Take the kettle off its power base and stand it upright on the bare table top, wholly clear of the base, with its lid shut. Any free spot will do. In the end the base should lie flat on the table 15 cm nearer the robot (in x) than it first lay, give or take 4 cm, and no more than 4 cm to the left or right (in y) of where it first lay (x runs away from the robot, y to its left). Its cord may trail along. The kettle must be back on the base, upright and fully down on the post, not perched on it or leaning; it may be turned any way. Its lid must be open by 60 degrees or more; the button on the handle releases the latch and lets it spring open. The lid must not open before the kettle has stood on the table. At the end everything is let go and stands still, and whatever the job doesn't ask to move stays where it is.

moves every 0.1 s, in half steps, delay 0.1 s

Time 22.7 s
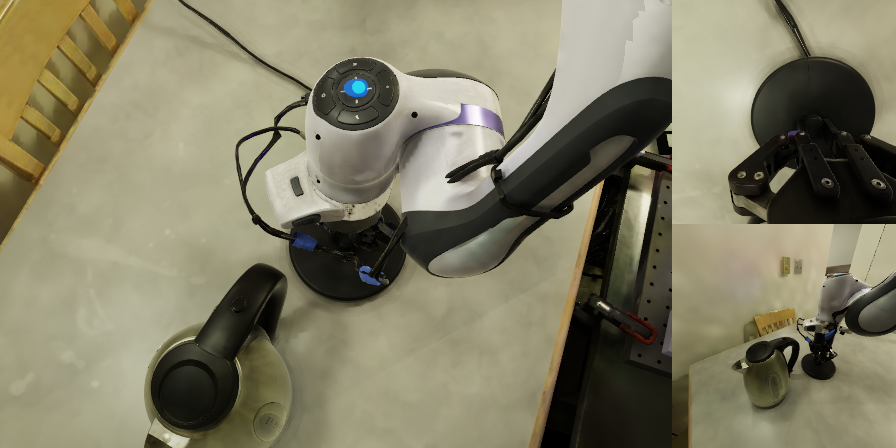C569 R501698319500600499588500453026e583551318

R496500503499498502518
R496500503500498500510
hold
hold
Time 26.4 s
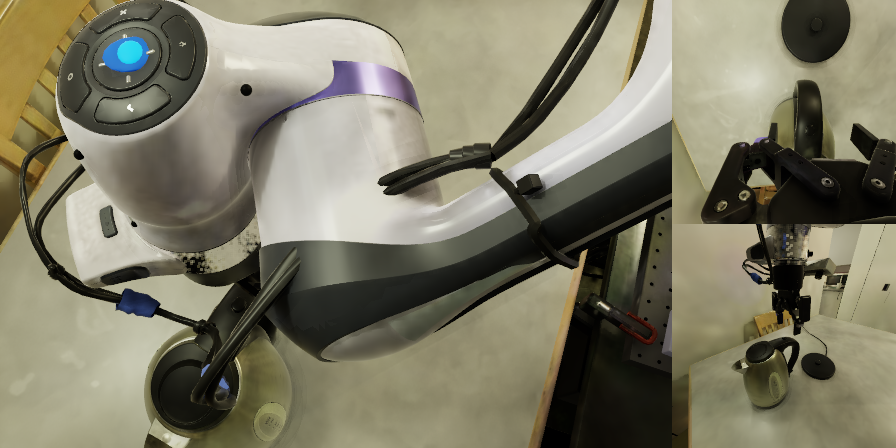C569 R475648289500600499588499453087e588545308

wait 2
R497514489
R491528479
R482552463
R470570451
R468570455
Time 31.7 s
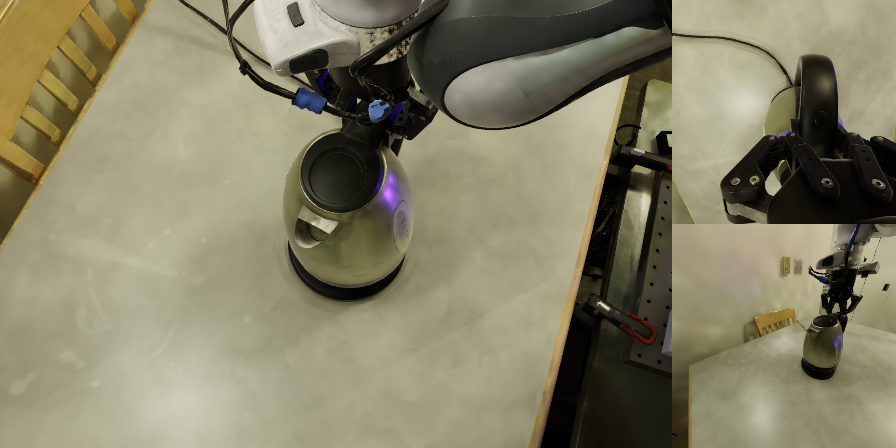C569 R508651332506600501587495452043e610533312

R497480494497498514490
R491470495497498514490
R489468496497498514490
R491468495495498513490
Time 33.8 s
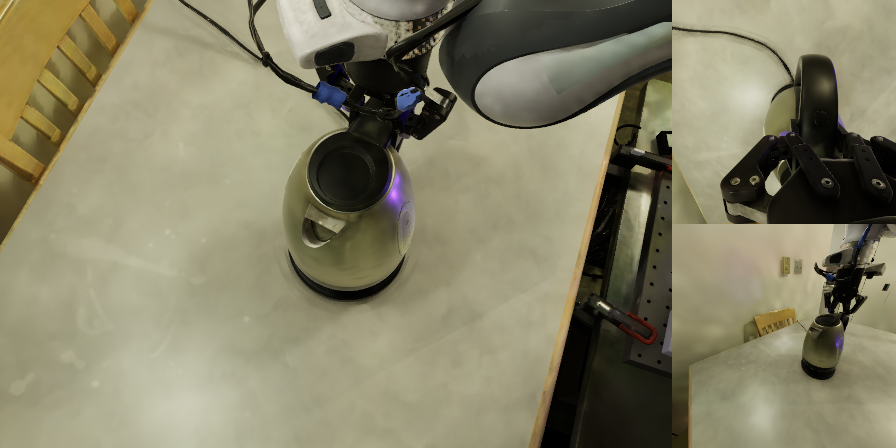C569 R508649332499600499588500453043e614532311

R498530499
R500528500
R503524499
R504522500
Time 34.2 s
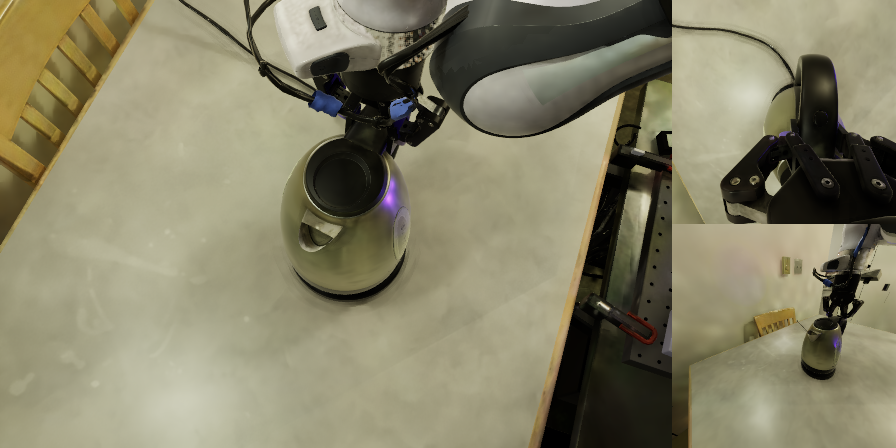C569 R507652332499600498588500453043e612533312

R507518499
R507516499
R507518499
R505518498
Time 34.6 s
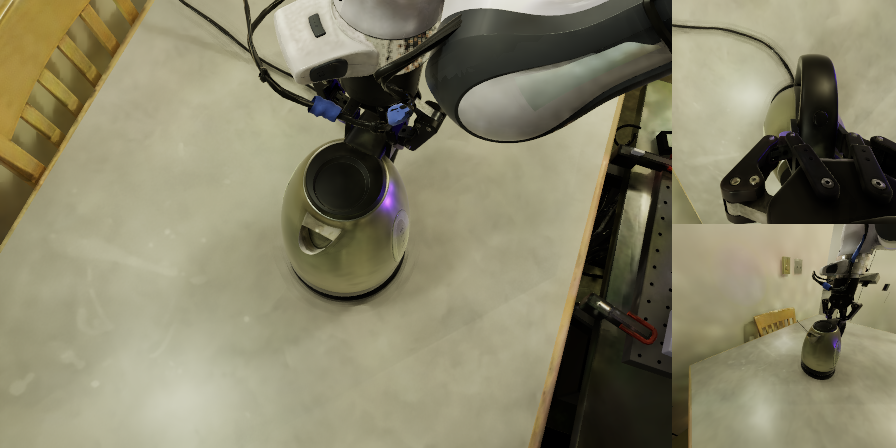C569 R507655332500600498588499453043e611533313

R505518498
R505514498
R505510498
R505510498
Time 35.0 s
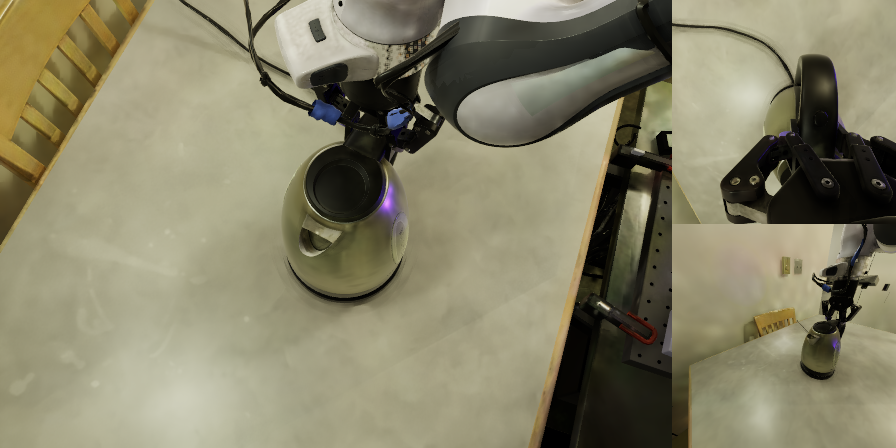C569 R507656332499600498588499453043e610533313

R507510499
R507510499
R506510501
R506510501
R506510501
R506510501
R505510503
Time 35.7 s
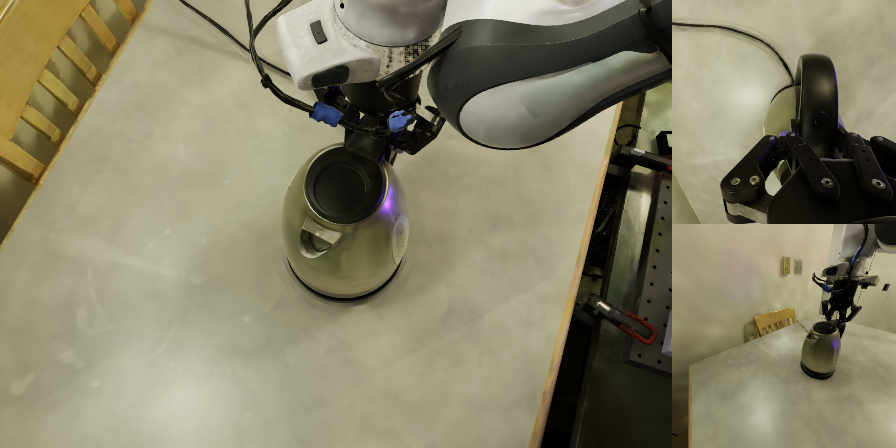C569 R507656331499600498588500453043e610533313

R505510503
R505510503
R505510503
R505510503502502496518
R505510503502502496518
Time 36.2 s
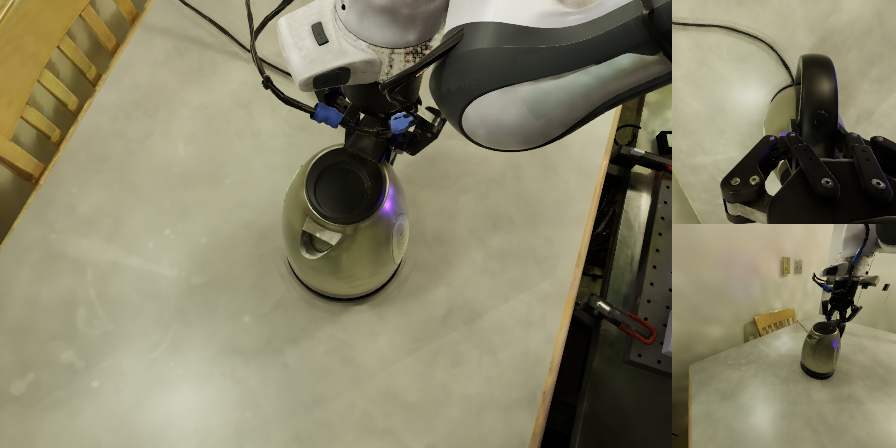C569 R507656331499600498588500453043e610533313

R505510503502502496518
R505506503502502496511
hold
R500496500
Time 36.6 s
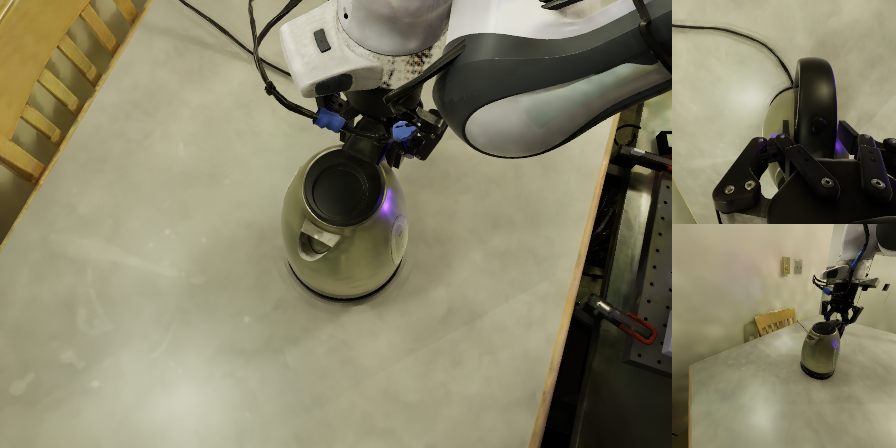C569 R508658331499600499588500453062e610534313

R500496500
R500494500
R500496500
R500496500
R500496500
R500496500
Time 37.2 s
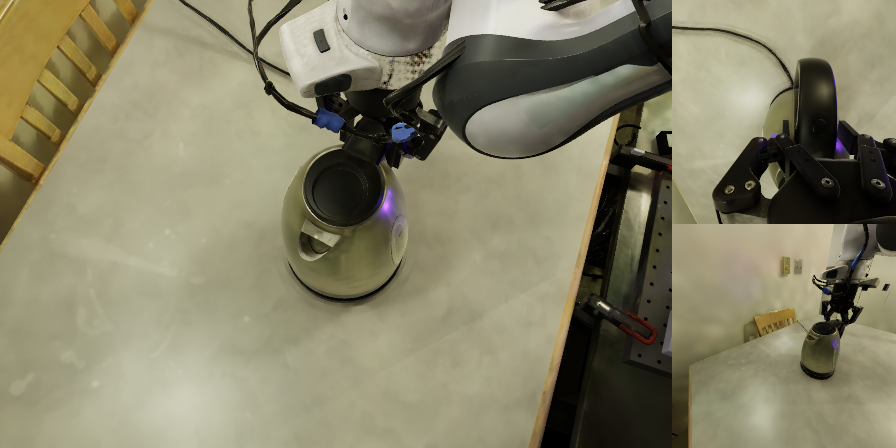C569 R508658331499600500588501453062e610534313

R502484501
R503472504
R504448509
R506424515
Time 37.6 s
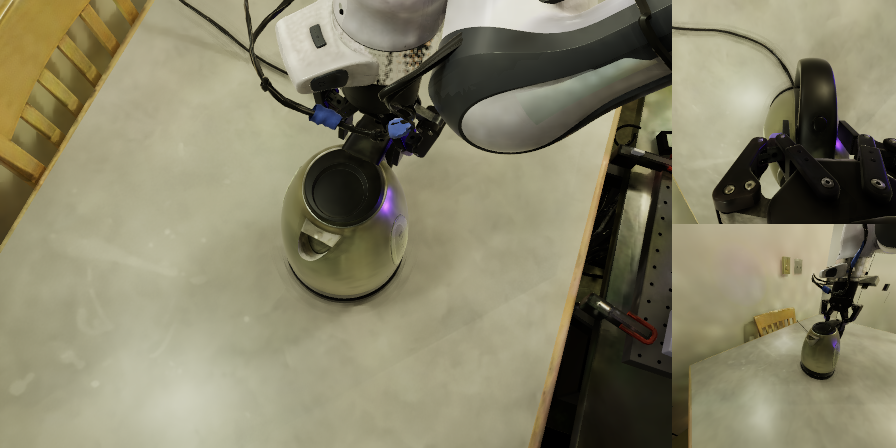C569 R507656332500600499588500452062e611533313

R508424518
R512434520
R511460513
R511482506
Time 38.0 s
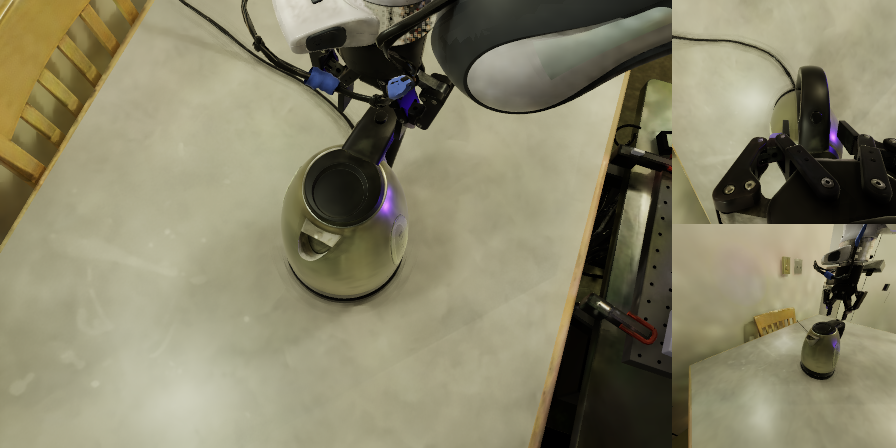C569 R507646335500600501587500451062e614532312

R509496500496496500500
R507500499496494500500
R505500498495494502500
R505500498495496502500
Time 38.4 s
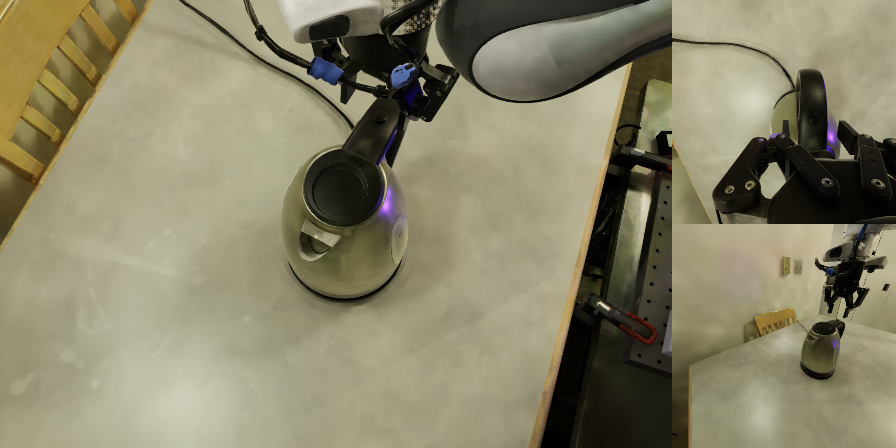C569 R508644335500600501587500451062e615532311

R505500498
R504500497
R505500496
R505500496
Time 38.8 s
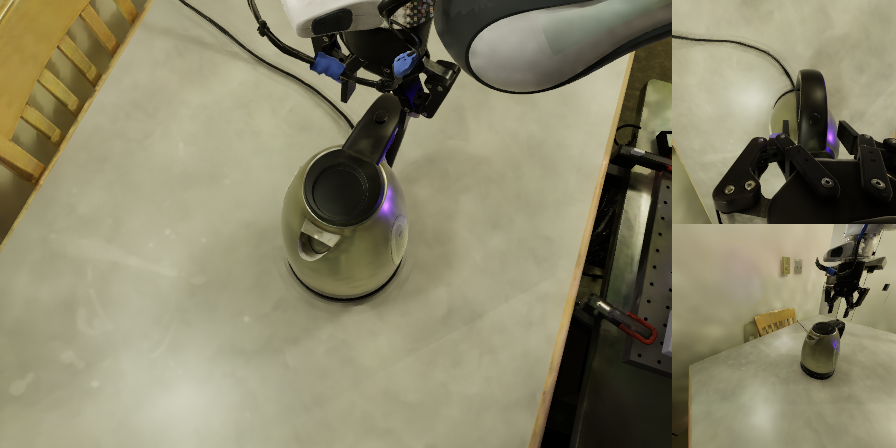C569 R508644336500600499588500453062e615532311

R505500496
R505498496
R502498496
hold
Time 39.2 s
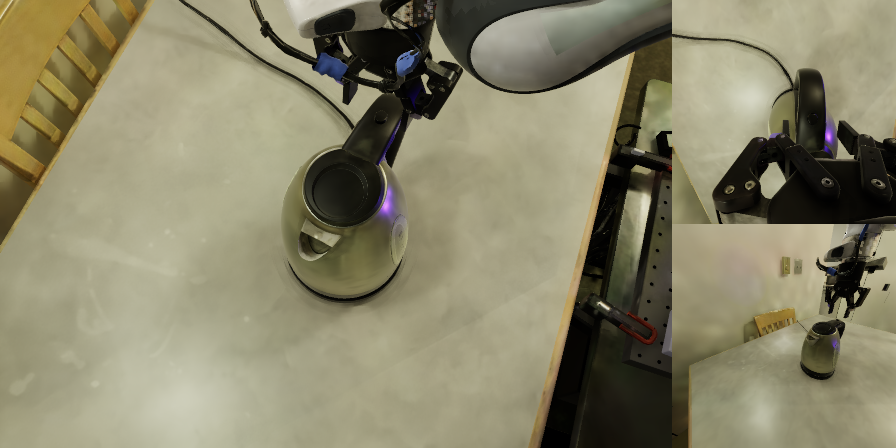C569 R509644335500600498588499453062e616532311

hold
hold
hold
hold
R497502501502500501460
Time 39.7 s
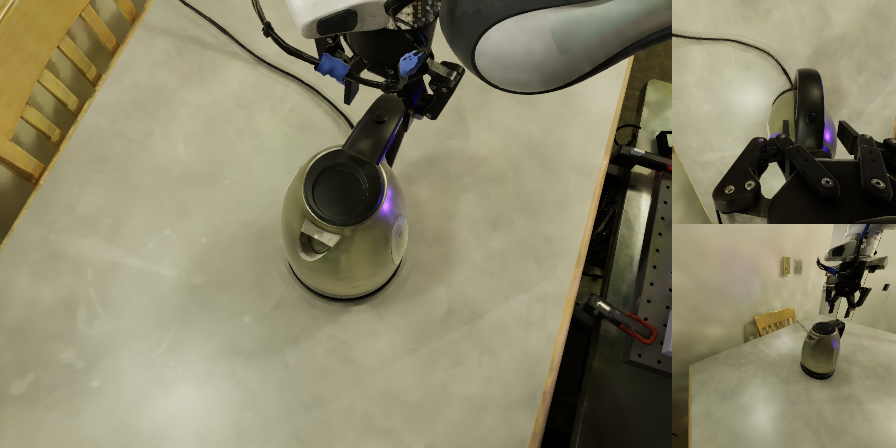C569 R509644335500600498588499453062e616531311

R497502501502500501460
R497502501502500501460
R497502501502500501460
R496500503502500501463
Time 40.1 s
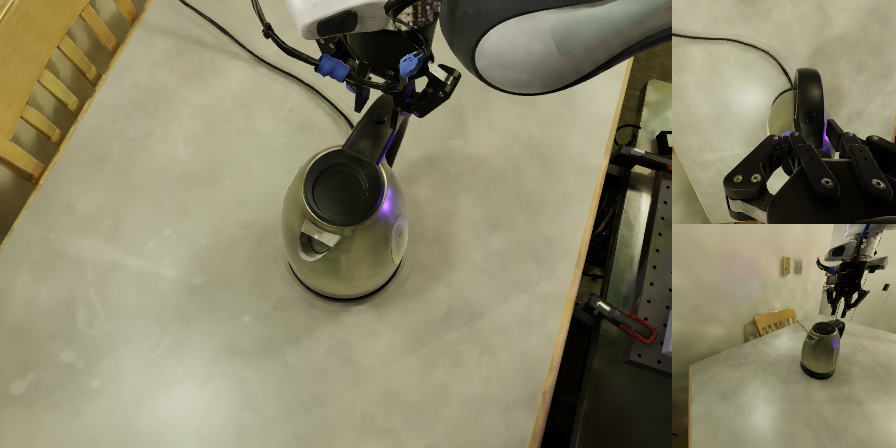C569 R509644335500600498588499453032e616531311

R498500504502500501473
R498500504502500501483
R499502502500500500494
hold
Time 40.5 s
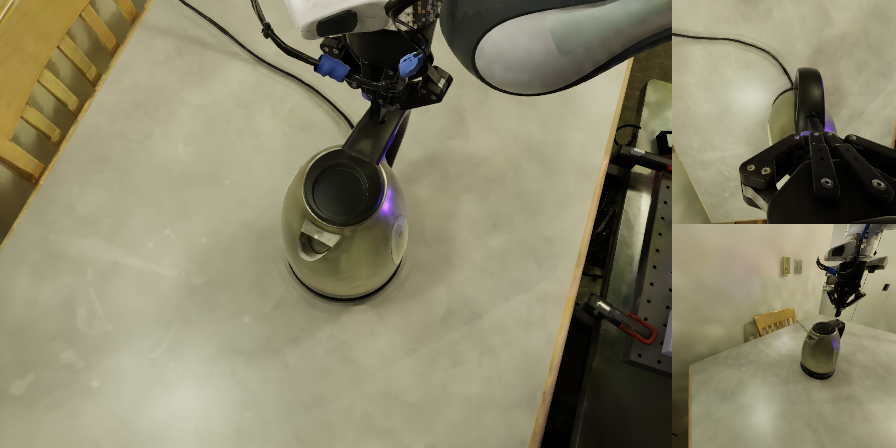C569 R509644335499600498588500453000e616531311

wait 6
R501510503
R502520505
R500528504
R498532504
R496524503
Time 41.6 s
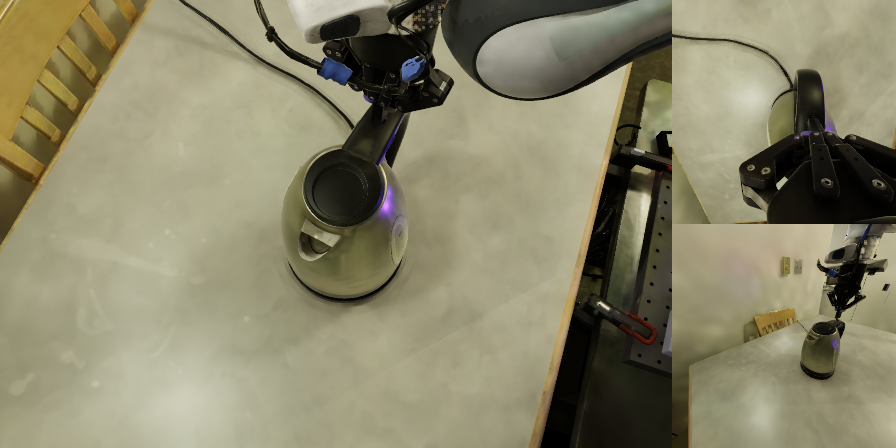C569 R509646335499600498588500453000e616532311

R496516503
R496510503
R498508504
R496508503
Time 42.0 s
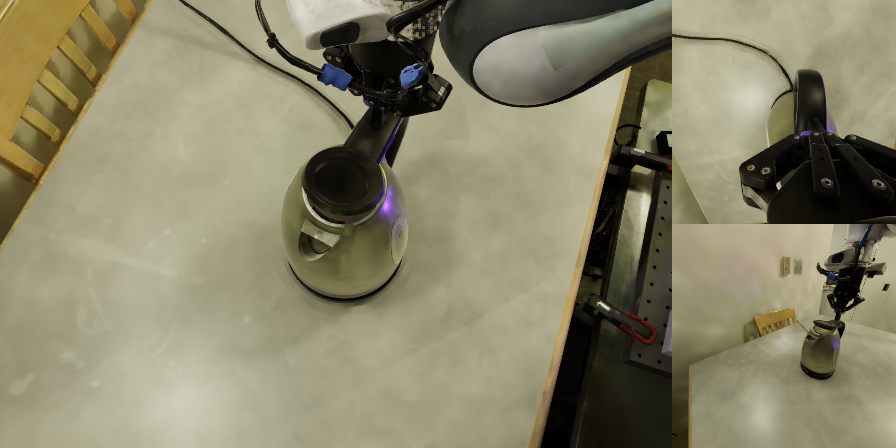C569 R509648335499600498588500453000e615532312

R498508504
R498508504
R498506504
R498506504
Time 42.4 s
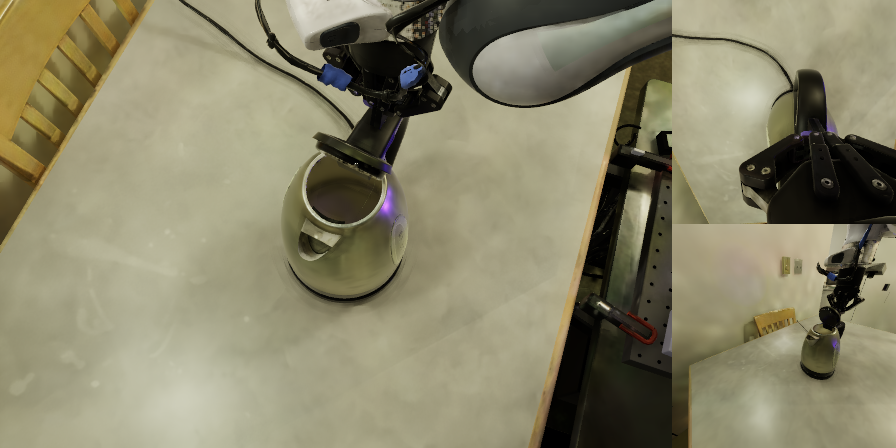C569 R509648335499600498588500453000e615532312

R499506502
R499506502
R499506502
R499506502
R500492504
R502478505
R508446518501500498520
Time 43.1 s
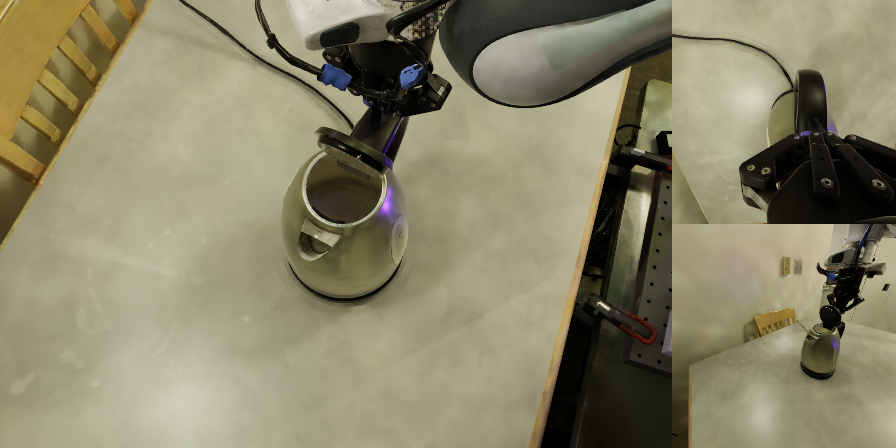C569 R509648336499600499588500453000e615532312

R514416528501500498520
R529390548501498498540
R542374560500498500540
R544388554498498499540
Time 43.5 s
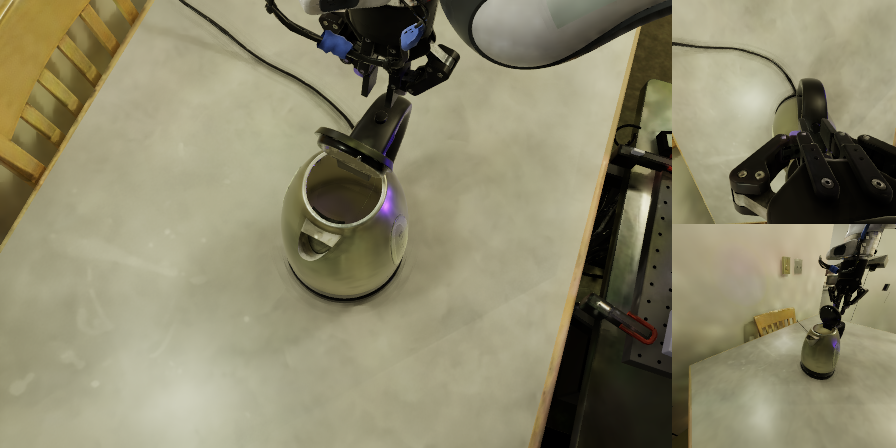C569 R510641341499600499588501452028e617531312

R541408538498498499540
R530438512496498498540
R519460494496498498535
R515470485496498498526
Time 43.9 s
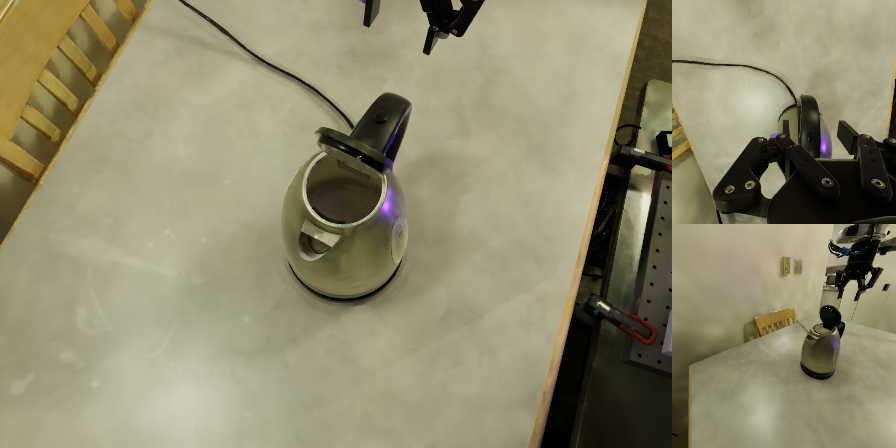C569 R514631349499600500588501452066e623530311

R513474484496498498517
R513474484496498498507
R513474484
R508474486
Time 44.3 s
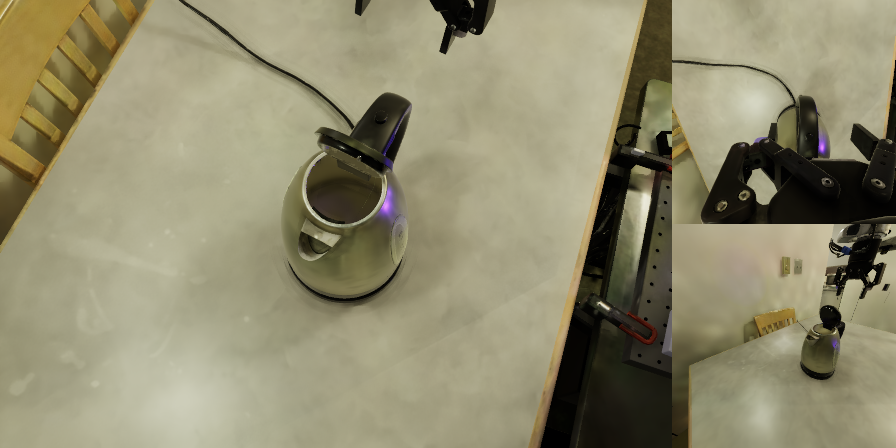C569 R514630349499600500588501453087e623530310

R505478487
R501488489
R498496492
R497504496
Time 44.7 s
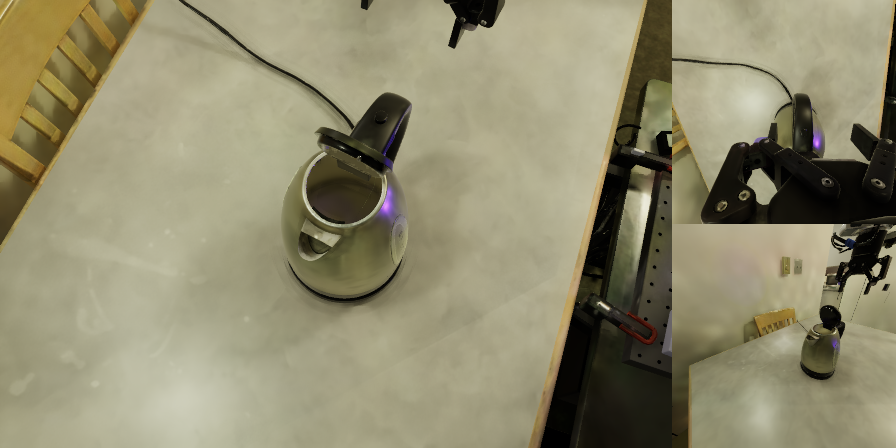C569 R516627348499600500588500453087e625529309

R498506499
R497506501
R497506501
R499506502
R499506502
R499504502
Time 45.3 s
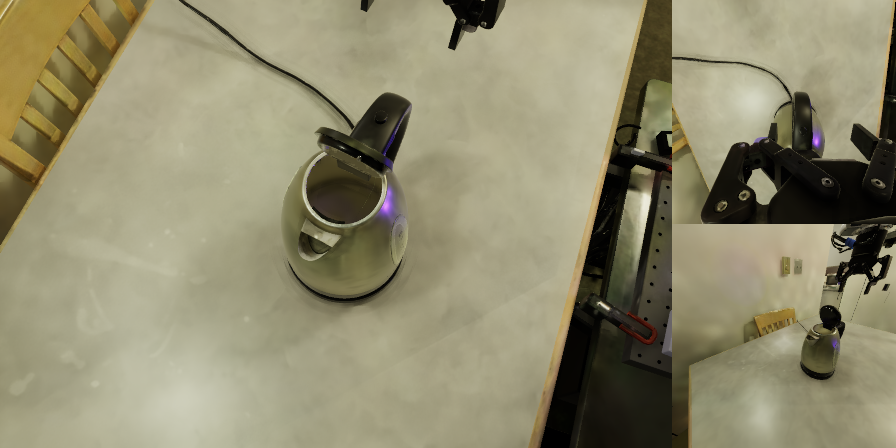C569 R516627347499600499588500453087e625529309

hold
hold
hold
hold
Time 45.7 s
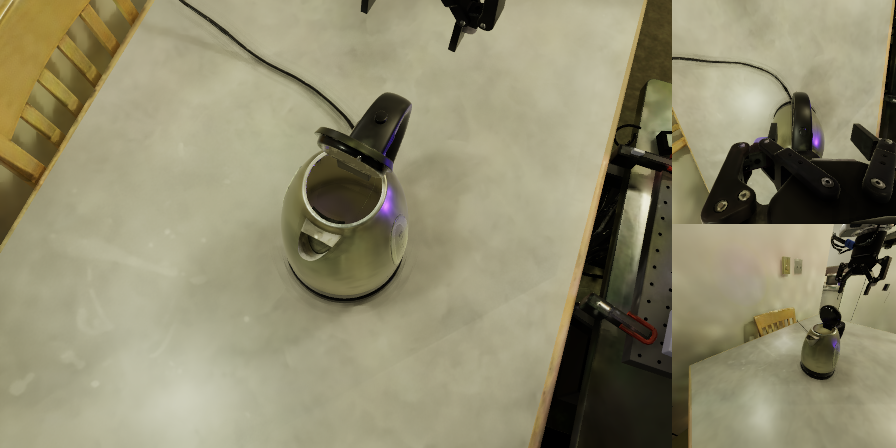C569 R516628347500600499588500453087e625530309

hold
hold
hold
hold
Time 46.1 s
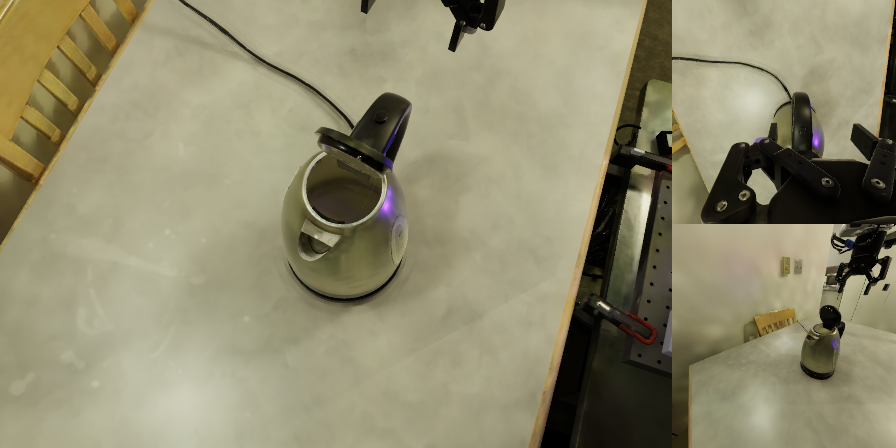C569 R516628347500600499588500453087e625530309

hold
hold
hold
hold
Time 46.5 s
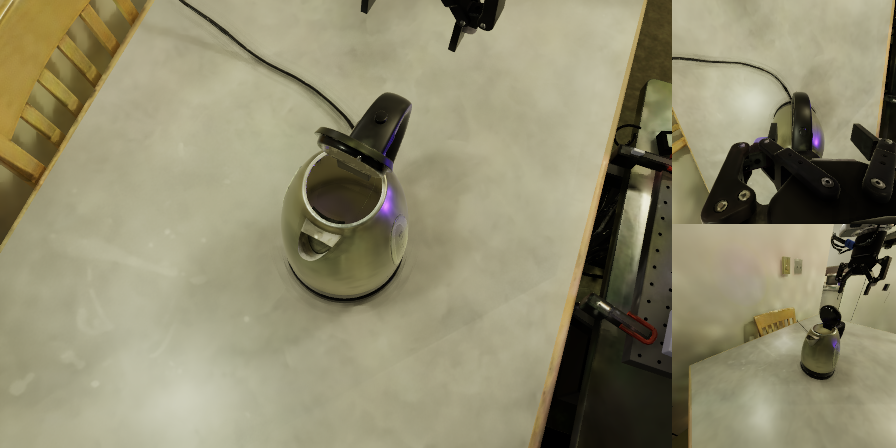C569 R516628347500600499588500453087e625530309

hold
hold
hold
hold
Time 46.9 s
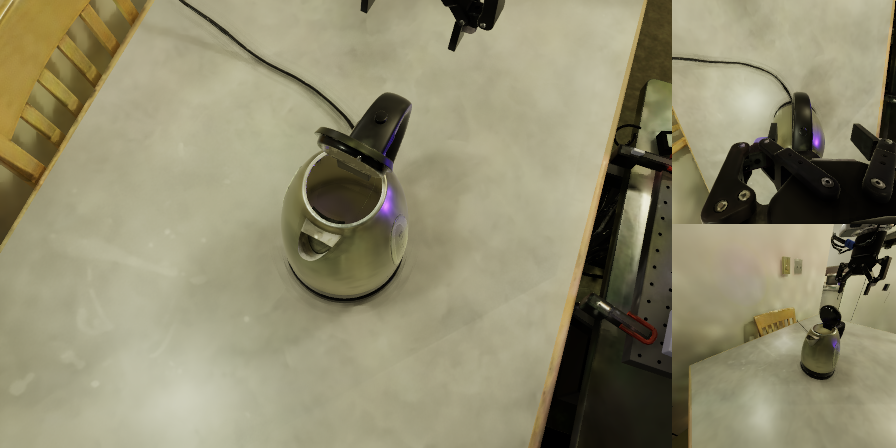C569 R516628348500600499588500453087e625530309

done
